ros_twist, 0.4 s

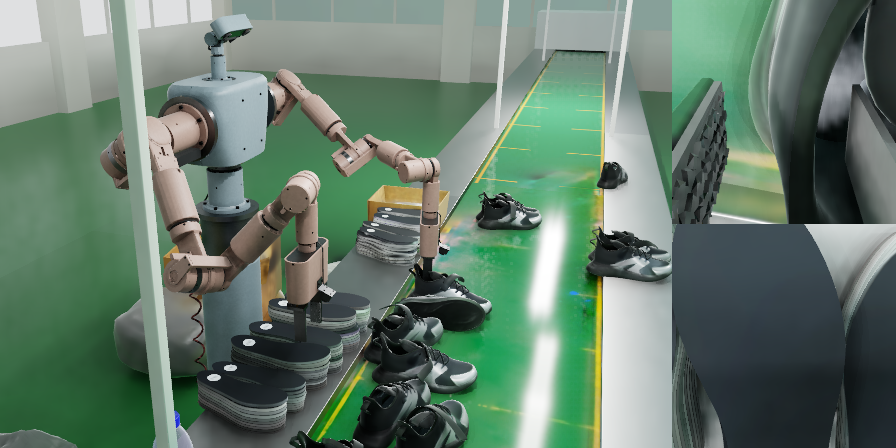R 423 -416 154, 0 0 -100, 1 -100 0, 82. L 559 162 53, 0 1 -100, 21 -98 -1, 34. Camera 948 -1676 890, -32 88 -34, 94 34 0

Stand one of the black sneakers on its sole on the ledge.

right_twist: {linear: {x: 0.000, y: 0.000, z: 0.000}, angular: {x: 0.00, y: 0.00, z: 0.00}}
right_gripper: {position: 0.082}
left_twist: {linear: {x: 0.000, y: 0.004, z: -0.002}, angular: {x: 0.01, y: 0.00, z: 0.02}}
left_gripper: {position: 0.000}
